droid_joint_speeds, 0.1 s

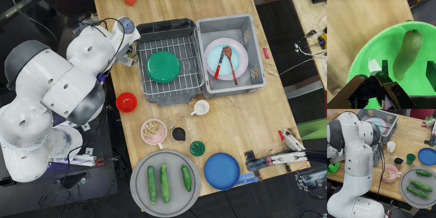R joints 9 36 38 -131 -4 156 -21, 290 427 78, -30 20 -93, -86 37 35, 53. Camera 442 -86 1114, 3 15 -99, 98 -18 0

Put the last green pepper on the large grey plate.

[0.00, 0.01, 0.00, 0.04, -0.03, -0.05, 0.06, 0.41]
